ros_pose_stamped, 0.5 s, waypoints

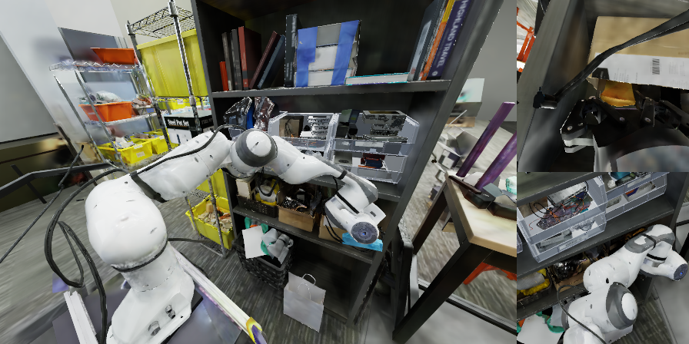R 700 -430 200, 85 6 -52, -15 98 -13, 78. Camera -49 -402 790, 71 52 -47, 56 -83 -6
pose: {position: {x: 0.6998, y: -0.4302, z: 0.1998}, orientation: {x: -0.100, y: 0.865, z: -0.021, w: 0.491}}
gripper: {position: 0.0783}

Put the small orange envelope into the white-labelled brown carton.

pose: {position: {x: 0.7086, y: -0.4348, z: 0.1907}, orientation: {x: -0.096, y: 0.870, z: -0.035, w: 0.483}}
gripper: {position: 0.0386}
